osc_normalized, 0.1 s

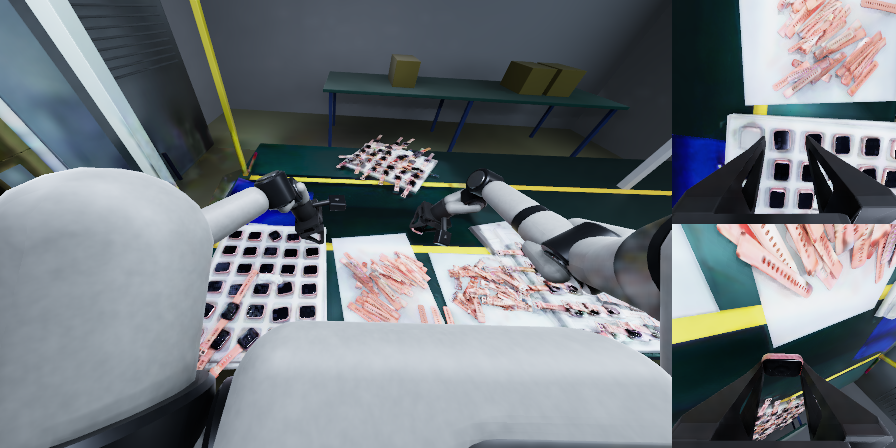R 572 -238 79, 21 37 -91, 1 92 38, 43. L 478 91 130, 2 -38 -92, -99 -12 3, 49. Base. Camera 60 56 599, 70 -2 -71, 1 -100 4

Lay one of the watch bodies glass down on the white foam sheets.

[0.015, -0.022, -0.017, -0.053, 0.001, 0.008, 0.29, -0.003, 0.013, -0.011, 0.045, 0.004, -0.002, -0.11, 0.000, 0.000, 0.000]
